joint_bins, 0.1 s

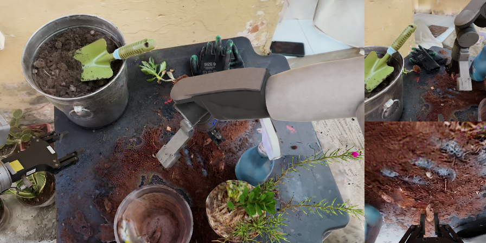R joints 87 14 -126 -73 17 39 58, 453 -134 28, 8 -29 -95, 94 34 -2, 13. L joints -15 67 28 -96 -46 11 -48, 454 206 204, 41 -78 -48, -89 -46 0, 48. Camera 123 54 860, 43 -13 -89, -28 -96 0

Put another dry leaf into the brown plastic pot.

134 129 133 115 132 134 130 30 128 128 128 128 128 128 128 175
